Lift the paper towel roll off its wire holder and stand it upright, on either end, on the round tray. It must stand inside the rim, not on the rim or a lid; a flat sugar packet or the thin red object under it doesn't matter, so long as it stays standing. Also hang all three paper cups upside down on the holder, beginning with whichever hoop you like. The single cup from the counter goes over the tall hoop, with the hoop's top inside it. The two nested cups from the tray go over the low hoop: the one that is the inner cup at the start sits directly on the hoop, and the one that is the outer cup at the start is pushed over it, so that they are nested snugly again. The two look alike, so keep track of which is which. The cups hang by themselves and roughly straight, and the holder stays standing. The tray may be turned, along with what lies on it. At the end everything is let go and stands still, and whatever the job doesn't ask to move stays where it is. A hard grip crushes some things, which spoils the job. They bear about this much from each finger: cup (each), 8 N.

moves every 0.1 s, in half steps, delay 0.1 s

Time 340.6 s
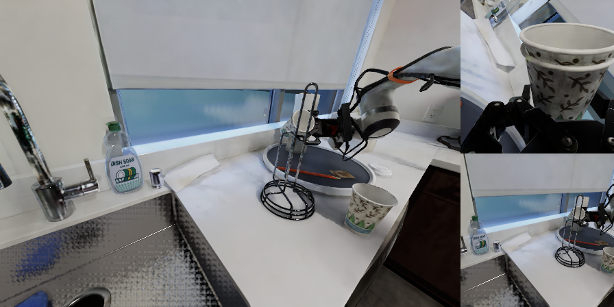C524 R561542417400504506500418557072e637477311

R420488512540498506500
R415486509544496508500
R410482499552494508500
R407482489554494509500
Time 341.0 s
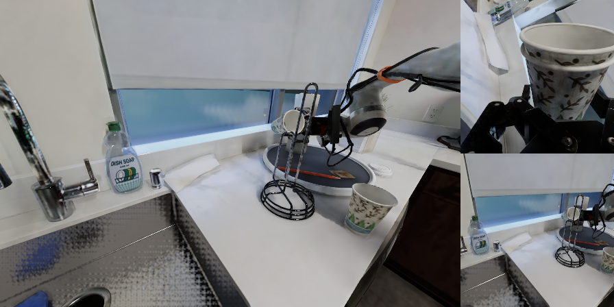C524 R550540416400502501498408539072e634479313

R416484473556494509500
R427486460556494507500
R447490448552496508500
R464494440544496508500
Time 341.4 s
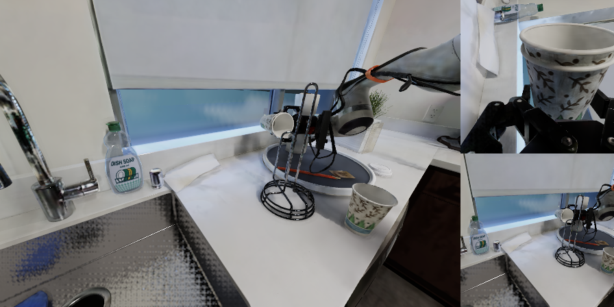C524 R538538411400500494499401512072e631480313

R479496447530500505500
R495494444520502504500
R504490442514502502500
R506486441512504502500
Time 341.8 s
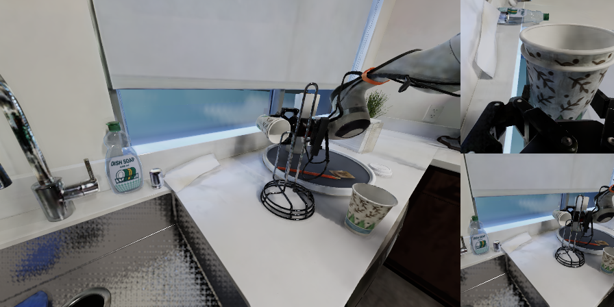C524 R535540406400498491502400497072e630480313

R506484447508504501500
R509486452506506502500
R510486457504506501500
R509488459503506503500
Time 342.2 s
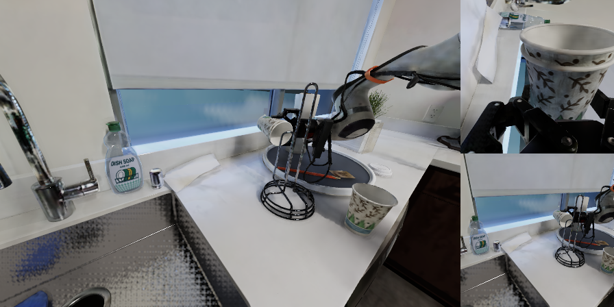C524 R535539401401499490502400494072e630477310

R508488461501506503500
R508488461501506503500
R508488461501506503500
R507486466503506503500
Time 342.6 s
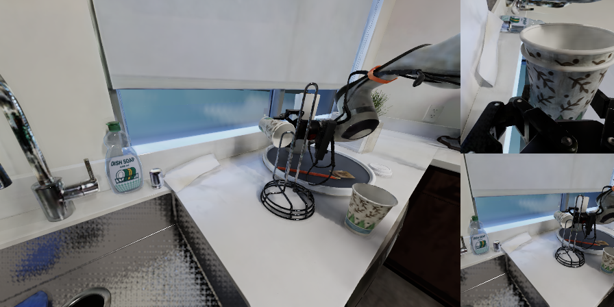C524 R536540399401499490501400494072e631475309

R505484472503506503500
R503484478503506503500
R500484479501506503500
R500486479501506503500
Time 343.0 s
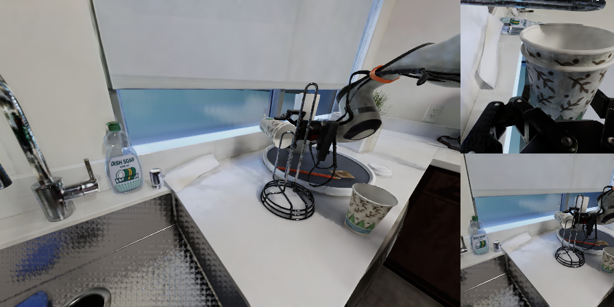C524 R537540397401499489502400494072e631473308

R500486479501506503500
R500488481501506503500
R500498485499506502500
R501508490498506499500
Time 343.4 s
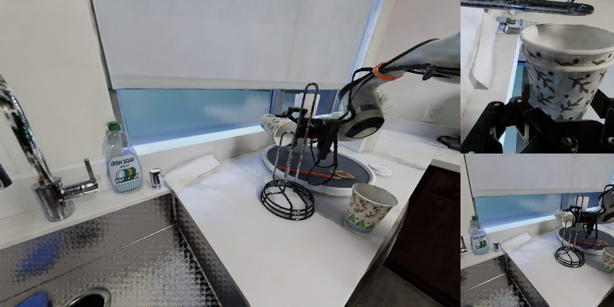C524 R537537396401498490503400492072e631472307

R499514496
R498514499
R499508504
R498502506
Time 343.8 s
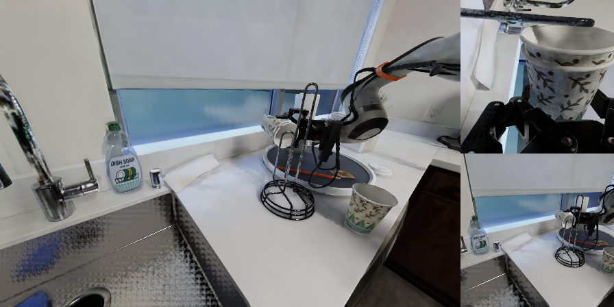C524 R537538394400498493502400493072e632470305

R498498508
R498498508
R498498506
R498498506
R498498506
R498500506
R498500506
R499502504
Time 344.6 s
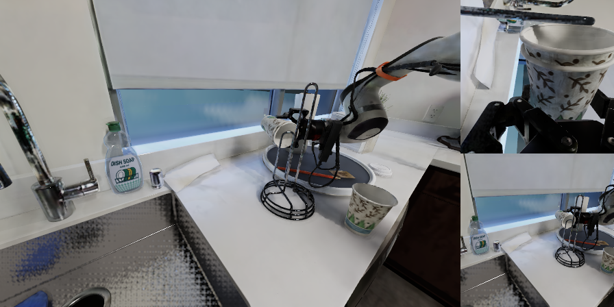C524 R537538394400498493502400492072e632470305

R499504502
R499506502
R499506502
R499506502
R502498494515498505500
R506490489530498512500
R509482478545498516500
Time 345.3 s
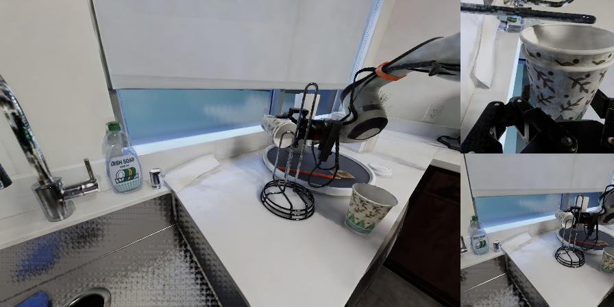C524 R537538394400498493503401489072e632470305

R512476470552498521500
R515476465553500523500
R515478459553500523500
R516482455553500523500
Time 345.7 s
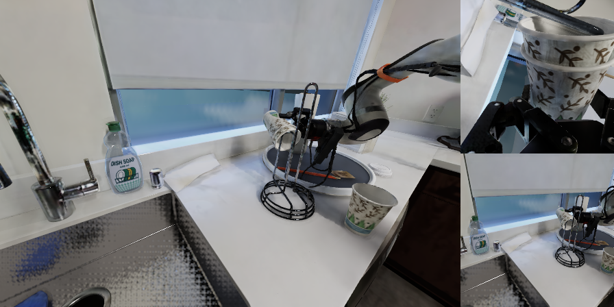C524 R538535392401492490511407464072e633470306

R517484453553500523500
R517490453553500523500
R518496451553502523500
R518506451553500523500
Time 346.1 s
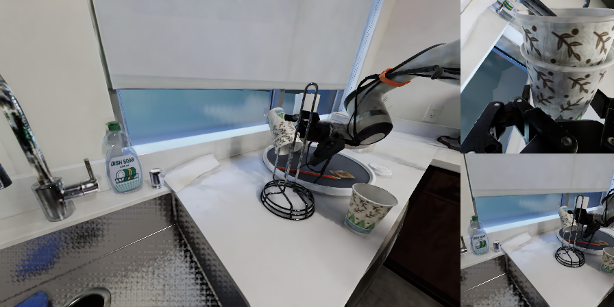C524 R540533387402485487520422440072e634470306

R518514449553500523500
R518522449554500521500
R518526451550498520500
R516522457538496514500
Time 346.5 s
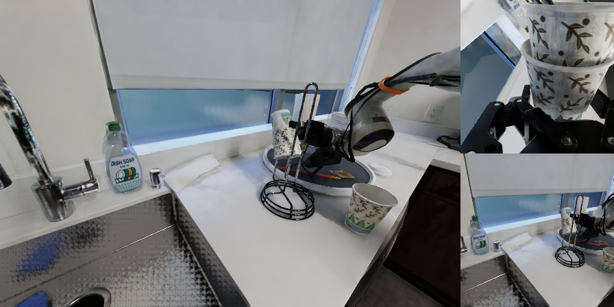C524 R541535383403480484525441423072e635471307

R515524461534496511500
R514522462531494508500
R514522462531494508500
R513520464529494507500
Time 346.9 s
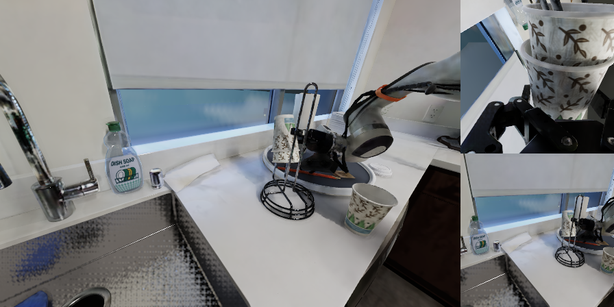C524 R542538380405476481528460413072e635474309

R513518464535492509500
R513518464543492511500
R512514468536492512500
R512510475540492513500
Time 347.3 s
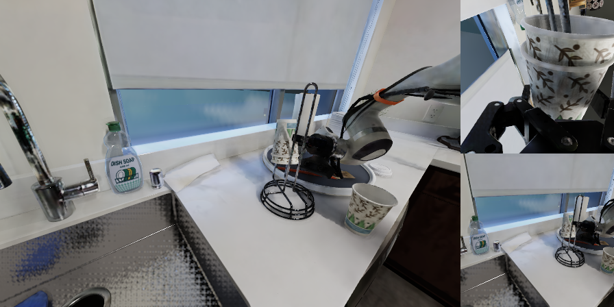C524 R543540377406475477529477407072e635475310

R512508476546492515500
R510506480537492510500
R510506482523492505500
R510504482512492502500
